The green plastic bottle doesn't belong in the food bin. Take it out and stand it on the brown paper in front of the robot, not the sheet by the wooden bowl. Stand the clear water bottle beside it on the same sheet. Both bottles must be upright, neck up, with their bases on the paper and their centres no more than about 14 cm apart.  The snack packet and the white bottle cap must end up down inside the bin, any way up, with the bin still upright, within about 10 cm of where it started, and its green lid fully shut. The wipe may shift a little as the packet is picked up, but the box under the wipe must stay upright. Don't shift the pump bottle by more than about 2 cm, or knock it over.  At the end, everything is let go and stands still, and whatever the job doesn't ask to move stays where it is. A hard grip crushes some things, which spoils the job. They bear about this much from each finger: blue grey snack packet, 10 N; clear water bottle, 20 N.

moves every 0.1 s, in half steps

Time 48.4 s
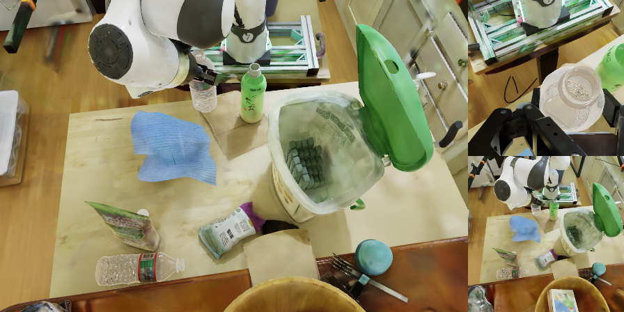C563 R482652382525577559590504457061e502561447

R572526446495524498500
R579532436494528496500
R564530443494524496500
R560542443495522498500
R557552442497522497500
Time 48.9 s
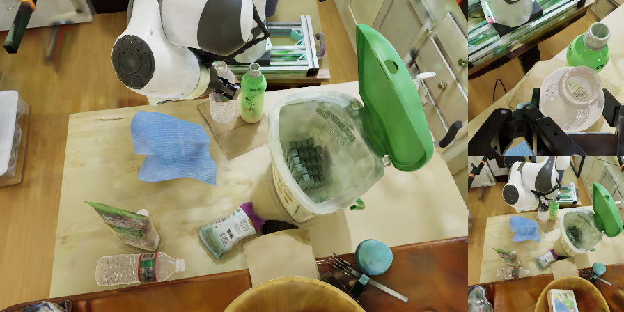C563 R495656376531578554584504446061e503562446

R555556441497522497500
R541562449496518495500
R527562457496512495500
R516556467498510495500
R511542471498508495500
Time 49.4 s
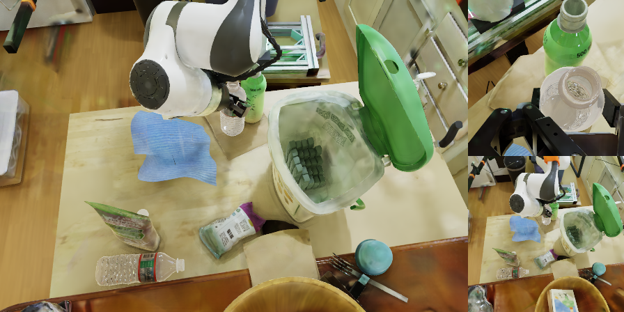C563 R500666373534578552581504441061e503563443

R509536470496508495500
R507532471496506495500
R507530471496506495500
R508528473496506495500
R508524473496506495500
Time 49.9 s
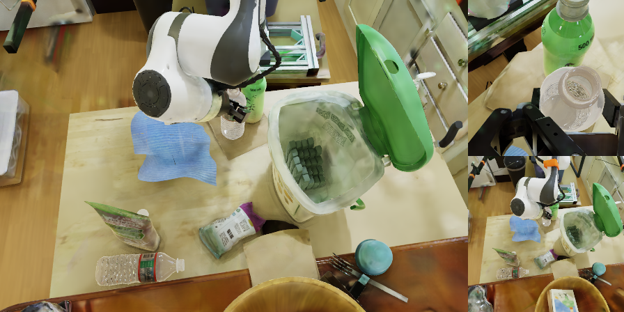C563 R500670372535578552580504440061e503563441

R508524473496504495500
R508524473496504495500
R508526473496504495500
R506522473496504495500
R506518473496504495500
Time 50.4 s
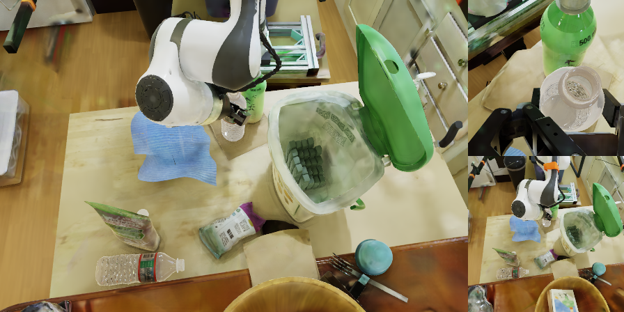C563 R501673372535578552580504440061e502564440

R505512472496504495500
R505510472496504495500
R504508474496504495500
R503508477497502497500
R500508480
